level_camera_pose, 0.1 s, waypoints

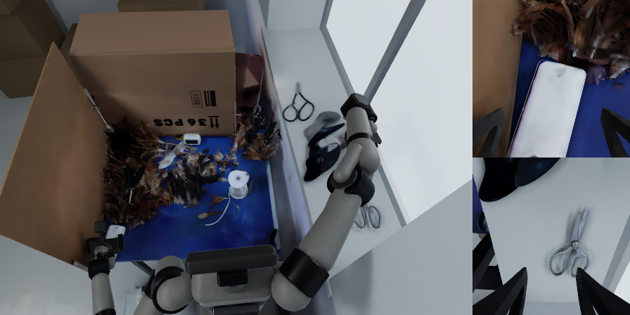R 410 867 562, 1 100 -9, 99 0 13, 44. L -546 1194 363, -21 73 65, 98 12 17, 88. Camera 1282, -1 85 53, 100 1 0
R602717390501600491599500513044 L363798341479573565598512517088

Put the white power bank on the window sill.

R603717390501600491599500513044 L363799341479574564598512517090
